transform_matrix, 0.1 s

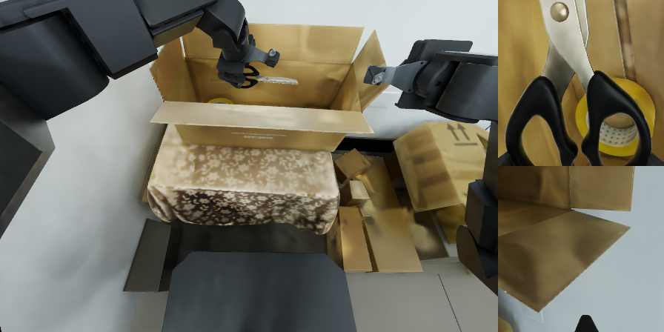R 577 -266 339, 89 -6 -45, 45 -4 89, 0. L 713 58 228, 36 -10 -93, -89 26 -37, 66. Base. Camera 214 26 591, 49 1 -87, 1 -100 -1
right matrix: 0.067 0.452 0.890 0.577 0.998 -0.039 -0.056 -0.266 0.009 0.891 -0.453 0.339; gripper: 0.000
left matrix: -0.283 -0.891 0.355 0.713 -0.959 0.264 -0.103 0.058 -0.002 -0.370 -0.929 0.228; gripper: 0.066
base: 0.000 0.000 0.000

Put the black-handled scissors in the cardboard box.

right matrix: 0.067 0.451 0.890 0.577 0.998 -0.039 -0.056 -0.266 0.009 0.892 -0.452 0.339
left matrix: -0.261 -0.917 0.301 0.718 -0.965 0.249 -0.076 0.058 -0.005 -0.311 -0.950 0.204; gripper: 0.032
